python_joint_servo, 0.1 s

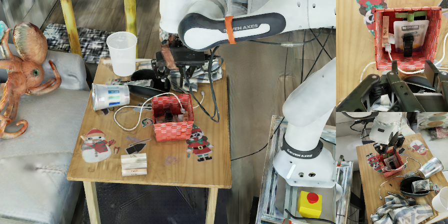R joints -28 -28 32 -130 15 106 68, 429 80 178, 2 1 -100, 94 34 2, 44. Camera 173 1081 1066, 19 -69 -70, -96 -26 0
arm.servo_j([-0.485, -0.490, 0.567, -2.265, 0.254, 1.850, 1.191])
arm.gripper.move(0.044)

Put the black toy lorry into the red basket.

arm.servo_j([-0.489, -0.477, 0.574, -2.250, 0.240, 1.831, 1.200])
